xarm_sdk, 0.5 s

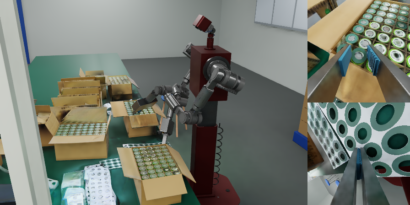R 291 114 16, 26 45 -85, -37 -77 -52, 0. L 445 -83 174, 40 -61 -68, -84 -55 1, 30. Camera 527 1774 917, -10 -93 -34, -99 10 0
right.set_servo_cartesian([291.5, 114.1, 16.3, -148.7, -2.2, -26.7])
right.set_gripper_position(0)
left.set_servo_cartesian([445.2, -83.3, 173.7, 179.4, -47.0, -56.3])
left.set_gripper_position(339)

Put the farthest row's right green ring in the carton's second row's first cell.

right.set_servo_cartesian([289.9, 112.4, 14.8, -149.3, -2.3, -26.7])
left.set_servo_cartesian([446.3, -80.6, 170.3, 179.9, -47.2, -56.9])
left.set_gripper_position(287)
